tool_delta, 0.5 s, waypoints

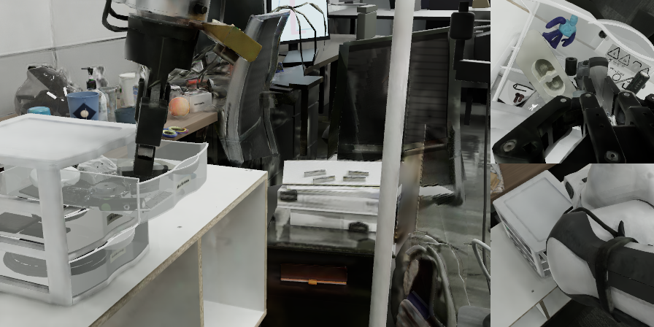R -117 207 673, -18 98 -3, 15 0 -99, 16. Camera 363, 0 30 96, 100 0 0

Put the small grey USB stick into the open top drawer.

R504503500500500500484
